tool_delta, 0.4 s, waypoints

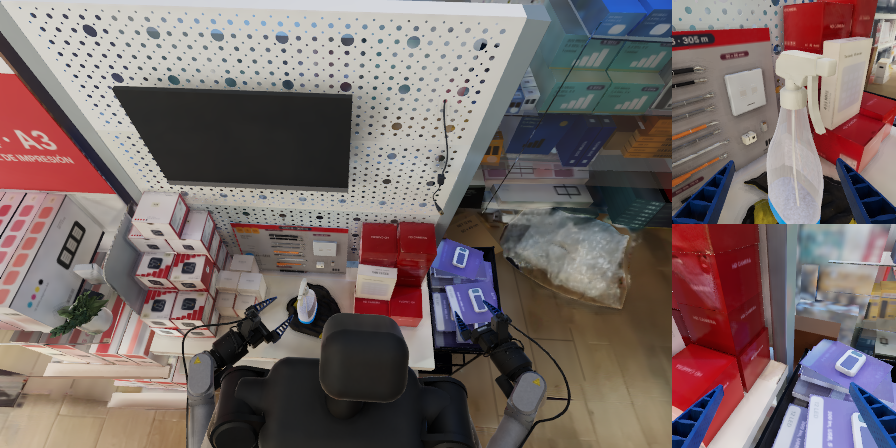R 438 1139 395, -33 28 90, 94 -1 34, 101. L -171 1126 392, 72 8 69, 69 0 -73, 79. Camera 1336, 0 85 53, 100 0 0

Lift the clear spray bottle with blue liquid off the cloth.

L497504506499501501501
